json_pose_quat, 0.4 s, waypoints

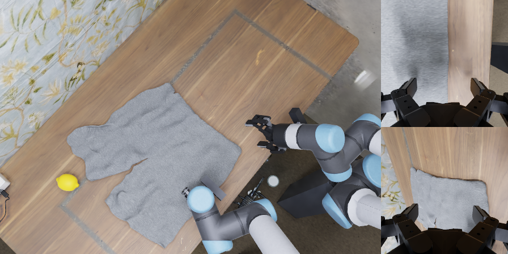R 383 -96 190, 63 20 -75, -77 14 -62, 85. L 383 191 32, 1 0 -100, -100 9 -1, 85. Camera 338 292 1412, 17 -22 -96, -77 -63 0
{"right": {"position": [0.383, -0.096, 0.190], "rotation": [0.320, -0.639, 0.682, -0.153], "gripper": 0.085}, "left": {"position": [0.383, 0.191, 0.032], "rotation": [0.002, -0.675, 0.738, -0.002], "gripper": 0.085}}

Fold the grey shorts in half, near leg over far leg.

{"right": {"position": [0.384, -0.096, 0.191]}, "left": {"position": [0.381, 0.190, 0.031], "rotation": [0.002, -0.675, 0.738, 0.003], "gripper": 0.045}}
